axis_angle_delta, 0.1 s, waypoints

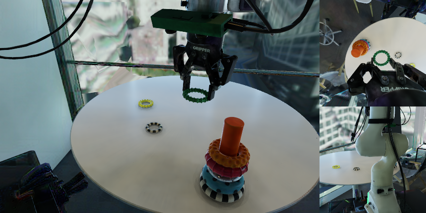R 532 -150 225, -1 3 -100, -18 98 3, 62. Camera 191 -426 417, 56 68 -47, 77 -63 0

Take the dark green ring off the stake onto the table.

position: -1.6 6.5 -2.7; rotation: -0.81 -0.04 -0.59 2.2; gripper: 2.2
